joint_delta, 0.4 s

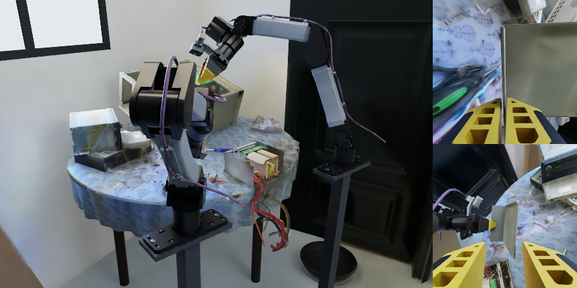R joints 31 112 119 -64 -44 -18, 333 27 294, -3 80 -60, 88 -26 -39, 36. L joints -47 55 24 -13 -25 -86, 237 161 110, 76 -18 -63, 45 -56 70, 2. Camera -597 677 490, 75 -57 -35, -61 -80 0

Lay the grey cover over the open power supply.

R500500500500500500499 L490480488649464520498
